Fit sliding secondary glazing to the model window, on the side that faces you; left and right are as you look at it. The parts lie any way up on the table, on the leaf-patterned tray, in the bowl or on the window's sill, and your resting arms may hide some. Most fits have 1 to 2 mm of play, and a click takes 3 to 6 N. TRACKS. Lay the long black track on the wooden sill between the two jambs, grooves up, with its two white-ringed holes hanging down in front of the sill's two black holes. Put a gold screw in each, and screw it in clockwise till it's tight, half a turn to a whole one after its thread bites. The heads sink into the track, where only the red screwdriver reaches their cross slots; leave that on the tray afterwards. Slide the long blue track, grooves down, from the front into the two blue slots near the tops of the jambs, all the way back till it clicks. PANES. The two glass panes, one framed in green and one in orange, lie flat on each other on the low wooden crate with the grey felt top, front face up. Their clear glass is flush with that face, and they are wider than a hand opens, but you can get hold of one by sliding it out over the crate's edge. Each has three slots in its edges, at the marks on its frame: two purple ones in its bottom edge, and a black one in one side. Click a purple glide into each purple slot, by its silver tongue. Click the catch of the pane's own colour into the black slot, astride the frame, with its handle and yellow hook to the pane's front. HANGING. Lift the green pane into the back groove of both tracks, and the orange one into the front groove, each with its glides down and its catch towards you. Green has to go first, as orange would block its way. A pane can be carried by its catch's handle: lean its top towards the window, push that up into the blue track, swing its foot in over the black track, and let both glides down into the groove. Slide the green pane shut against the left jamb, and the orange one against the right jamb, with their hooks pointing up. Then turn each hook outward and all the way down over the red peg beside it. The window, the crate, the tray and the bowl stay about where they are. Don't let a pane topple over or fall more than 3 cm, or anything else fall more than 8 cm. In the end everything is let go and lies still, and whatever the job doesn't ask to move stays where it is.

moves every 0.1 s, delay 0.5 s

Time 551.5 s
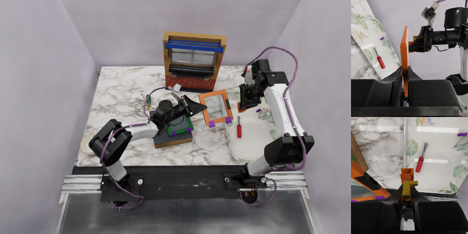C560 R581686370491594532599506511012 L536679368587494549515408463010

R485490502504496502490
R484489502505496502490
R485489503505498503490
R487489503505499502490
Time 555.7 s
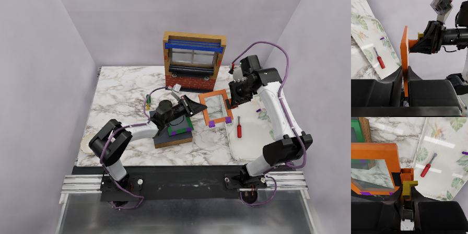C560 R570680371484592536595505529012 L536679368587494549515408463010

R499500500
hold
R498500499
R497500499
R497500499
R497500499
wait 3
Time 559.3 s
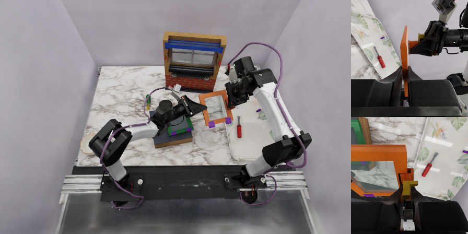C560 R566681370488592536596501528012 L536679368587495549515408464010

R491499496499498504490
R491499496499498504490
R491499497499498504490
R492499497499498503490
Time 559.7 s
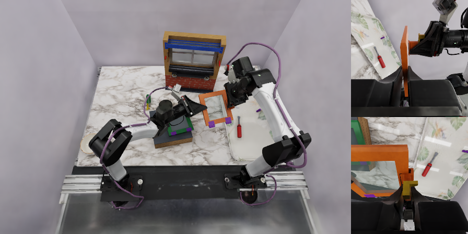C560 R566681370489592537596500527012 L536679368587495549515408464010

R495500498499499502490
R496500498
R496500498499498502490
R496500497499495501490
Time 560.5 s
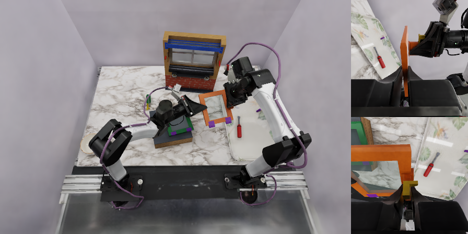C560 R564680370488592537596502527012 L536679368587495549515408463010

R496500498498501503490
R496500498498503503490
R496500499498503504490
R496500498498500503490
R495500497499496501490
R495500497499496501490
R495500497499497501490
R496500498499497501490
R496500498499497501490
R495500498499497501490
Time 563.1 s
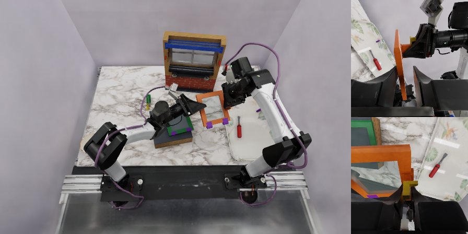C560 R560680368481592535595509530012 L533673366586488549511409459033

R509501505501503496490 L488528490494503506500
R504501503 L489530489494503507500
R495501501 L489541491491503509500
R492501500499498504490 L493548494489502511500
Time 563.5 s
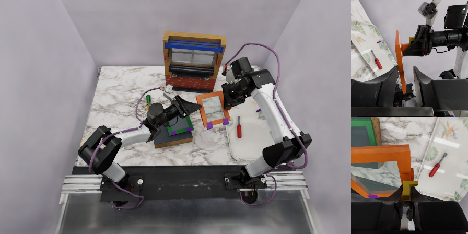C560 R561680368482592535595508529012 L528673364585487551511410459033

R491500500499498504490 L496549496488502511500
R492501500499498503490 L498548497489502511500
R493500500500498503490 L498548498489502511500
R495500500 L498548498489502511500
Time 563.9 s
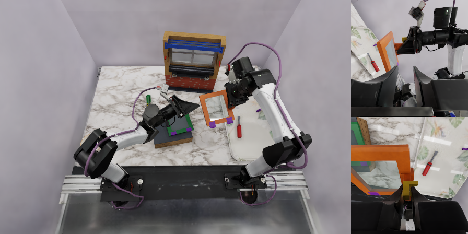C560 R566680369491592537597500524012 L525667362584481550507411454033

R497500501 L498548498488502512500
L499544498489502511500
L500535500491501509500
L501525501493501507500
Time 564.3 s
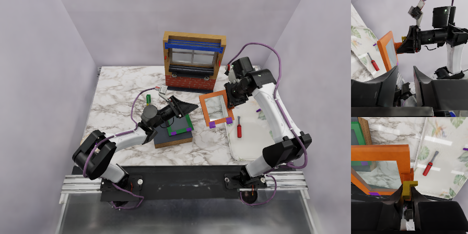C560 R565680369489592537597501525012 L524668361584480550507412454033

L501517502495500505500
L501511502497500503500
L501505501
hold
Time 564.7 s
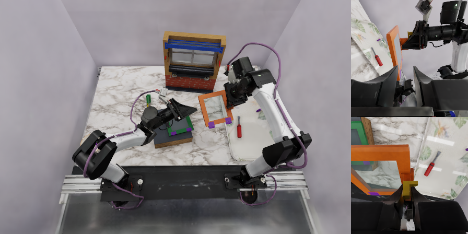C560 R564680369488592536597503526012 L523674360586487550510410458033

L500498500
L500497500
L500497500
L500497500
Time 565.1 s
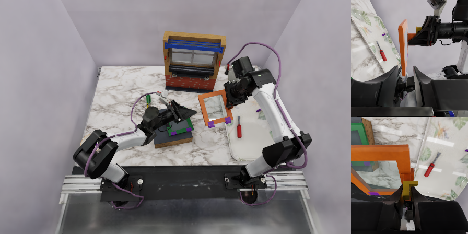C560 R564680370487592537597503526012 L523680361587494550515408464033

L500497500
L500497500
L500497500
L500497500
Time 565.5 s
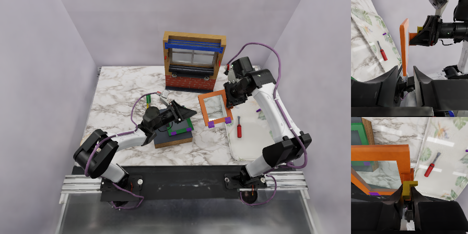C560 R564680370487592537597503526012 L523680361587495550515408464033

L500497500
L500497500
L500498500
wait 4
R513507496498501499490 L489501501500498505500
R526514492496502499490 L478501502500497511500
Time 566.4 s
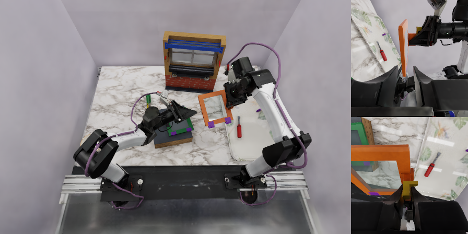C560 R564680370487592537597503526012 L523680361587494550515408463033

R536520488494503499490 L467502502500495515500
R529511491497502500490 L473501500500497513500
R526508491498500500490 L474508498498498515500
R525510491498498501490 L474517498496498518500
R531516488496499501490 L468516500496497520500
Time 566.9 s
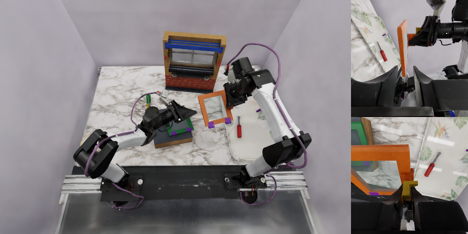C560 R565682369488593535597503525012 L523680361586495550516409463033

R526512490497500501490 L475507499498498515500
R525512491497499501490 L475502498498498515500
R525512491497498501490 L474502498498498516500
R531516488496499501490 L467502499498497518500
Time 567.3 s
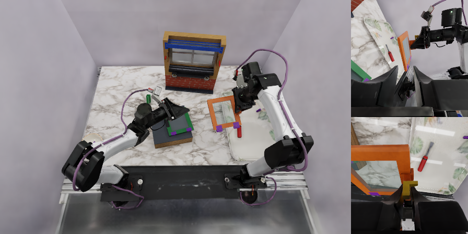C560 R576688366492595530598502520012 L514678362584502555528412461033

R525512489496499501490 L474499498499498514500
R525513489496499501490 L474500497498499515500
R525513489496498501490 L473503496497499516500
R531519487494499501490 L466503498498497518500
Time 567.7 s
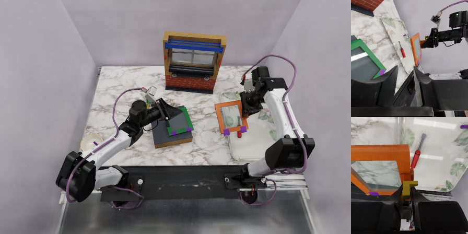C560 R586693363494597525599502517012 L505681363580515558542417464033

R525515489495500501490 L473499496499498513500
R525516490494499501490 L473499494499499514500
R526519490493499501490 L471500495498498515500
R533525487491499501490 L465499497498497517500
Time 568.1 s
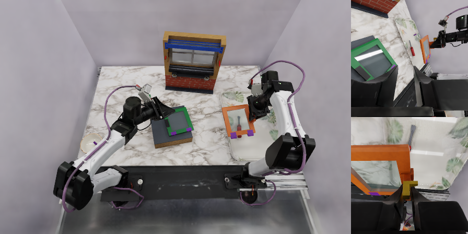C560 R596698361495598521599502514012 L497681364574526562555424466033

R526522488492500501490 L473497497499498513500
R526521488492499501490 L472499495499497514500
R528521488492499501490 L470500495499497515500
R534524485490500501490 L463499497499495517500
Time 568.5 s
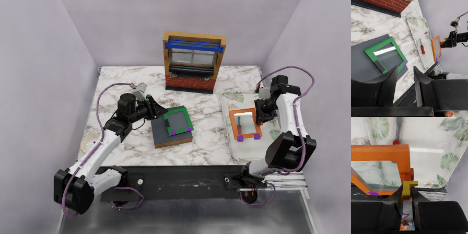C560 R605701358497598519599501511012 L488681364568536564566432468033

R528521485491500501490 L470496497500496514500
R527521485490499501490 L470496496500496514500
R527521484491499501490 L469498495499497515500
R533524483490500501490 L463497497499495517500
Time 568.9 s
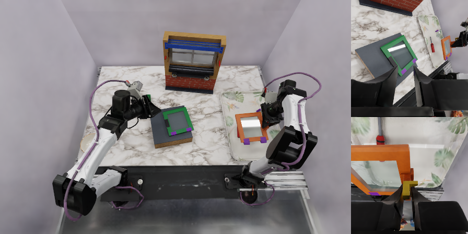C560 R615707355497599515600501509012 L480682365561544566575442470033

R527519485491501501490 L471496497500496514500
R526522485491500501490 L467498496499496516500
R524524486491499501490 L461500496498495518500
R521523488492499502490 L461498497499495517500
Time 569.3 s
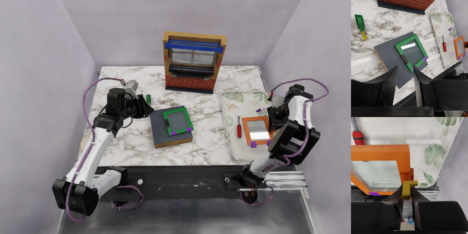C560 R625712353499600510600501506012 L471682365551552569584453473033

R515527489493499502490 L458497498499494519500
R507528491494499502490 L457500497498495521500
R500524493496498502490 L462500497498495519500
R497518493495499503490 L468505497501500517468
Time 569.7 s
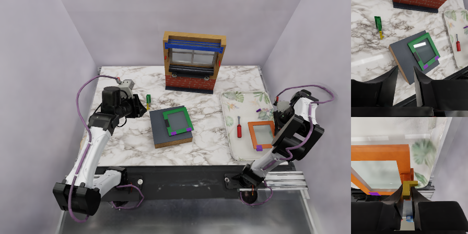C560 R634719350500600504600500503012 L462682366541557571591465476033

R497511493495499503490 L476510497503506515468
R497506493495499503490 L494517496505514509480
R495505492495499504490 L511522496507520503500
R494505491495499504490 L528521496509526497500
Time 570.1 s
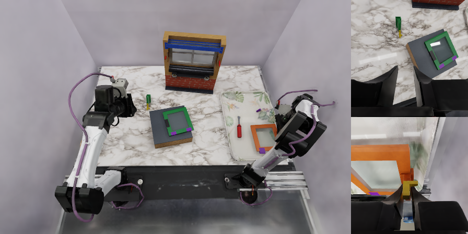C560 R639726349501600502600499502012 L450681366526562574597482481033

R494504491495499504490 L535517499511528493500
R495504491495499504490 L538513500512528492500
R496502493496500503490 L539512501512529491500
R496501494497500502490 L540511500513529490500
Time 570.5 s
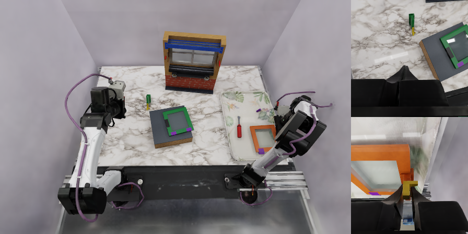C560 R640728349501600502600499503012 L443686366520564574597496477000

R497499496 L541511499513530490500
R499498498 L541513498512530490500
R500498499 L541514498511530490500
L541514497511531490500
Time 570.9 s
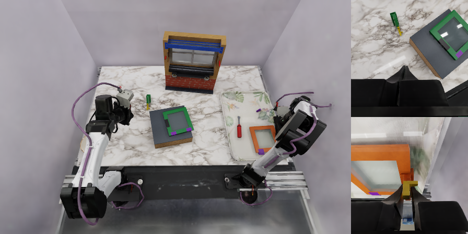C560 R639730349500600500600500504012 L451695365540558571589494455000

L542513496512531490500
L539511495512530490500
L535508494511527490500
L530505494510523491500
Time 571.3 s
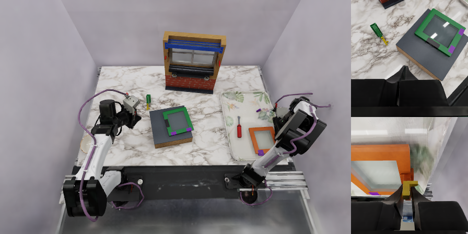C560 R639730347498600498600502504012 L460701365560548564575494434000

L522500494507517493500
L520500493506515494500
L517500493504513495500
L516504491502513495500
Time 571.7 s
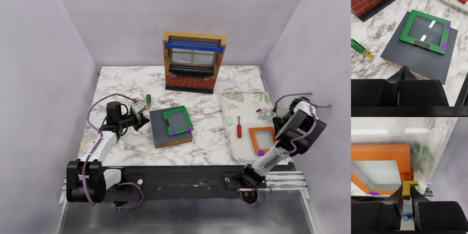C560 R638730347498600498600502504012 L469708365578538550556495417000

L515506490500512496500
L514506490500511496500
L514506490500511496500
L514507490499511496500
